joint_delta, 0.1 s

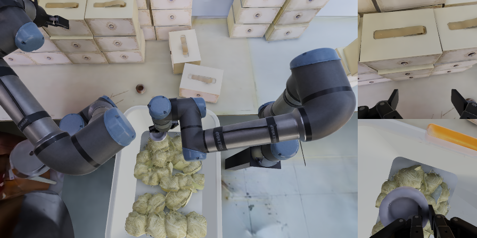R joints 11 -99 -105 -66 90 80, 35 63 160, 0 0 -100, 35 -94 0, 15. L joints -45 -53 -111 -85 70 42, 375 529 411, 47 -1 -88, -2 -100 0, 87. Camera -200 -15 1087, 31 2 -95, 9 -100 1

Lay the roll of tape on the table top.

R465551493455499465485 L500500500500500500501
